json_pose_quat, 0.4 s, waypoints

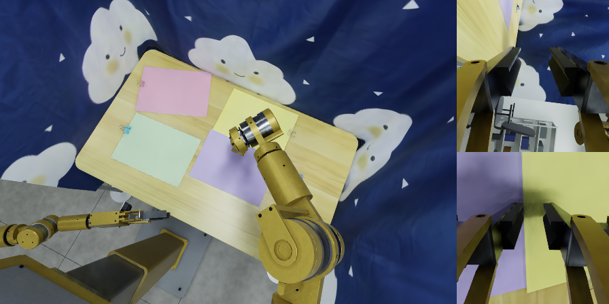R 598 -200 29, 30 -1 -95, 95 -1 30, 23. L 227 -59 96, 50 -86 0, 13 8 99, 32. Camera 333 -240 893, 22 10 -97, 43 -90 1
{"right": {"position": [0.598, -0.200, 0.029], "rotation": [0.110, 0.701, 0.696, 0.106], "gripper": 0.023}, "left": {"position": [0.227, -0.059, 0.096], "rotation": [0.696, 0.665, 0.236, 0.132], "gripper": 0.032}}

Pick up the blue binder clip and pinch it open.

{"right": {"position": [0.596, -0.200, 0.048], "rotation": [0.110, 0.701, 0.696, 0.110], "gripper": 0.042}, "left": {"position": [0.225, -0.058, 0.095], "rotation": [0.696, 0.666, 0.233, 0.133], "gripper": 0.034}}
